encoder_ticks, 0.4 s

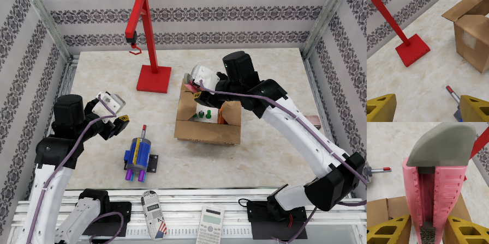R joints 34 82 84 -40 -18 -34, 311 -34 305, 46 66 -59, 89 -36 28, 29. L joints -5 46 58 -45 19 32, 247 217 290, 74 -41 -53, -62 -73 -30, 56. Camera -169 3 956, 49 2 -87, 0 -100 -2
2431,2980,3000,1595,1845,1665,29,1993,2568,2705,1531,2263,2413,56

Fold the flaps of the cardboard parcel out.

2459,3028,3063,1510,1899,1723,0,1986,2568,2705,1531,2263,2413,57
